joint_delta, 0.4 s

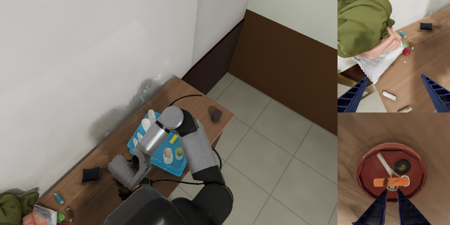R joints -98 -50 93 -120 104 -60 -43, 315 -33 22, 9 10 -99, -77 64 0, 22. L joints 65 51 68 -131 125 53 137, 245 402 204, 73 -35 -59, -43 -90 0, 103. Camera 25 -61 1063, 37 -34 -87, -70 -71 -2

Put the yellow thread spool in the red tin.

R488492491493481493496499
